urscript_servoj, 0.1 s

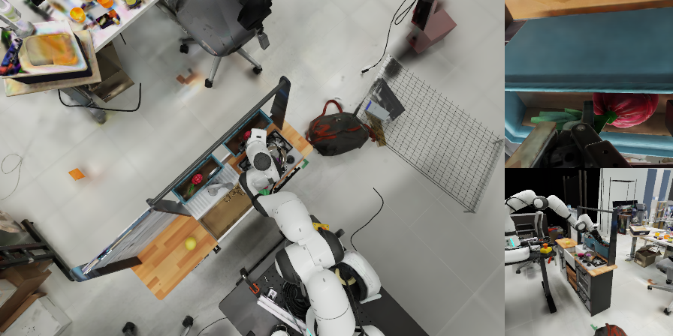R joints -19 68 -2 -68 -8 169 -7, 820 -296 169, 50 -23 -83, 13 97 -19, 58. Camera 509 -46 1499, 14 -12 -98, -66 -75 0
servoj([-0.3285, 1.1862, -0.0354, -1.1795, -0.1447, 2.9582, -0.1176])
rq_move(90)

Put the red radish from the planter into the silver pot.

servoj([-0.3537, 1.2443, -0.0029, -1.0915, -0.1378, 2.9248, -0.1436])
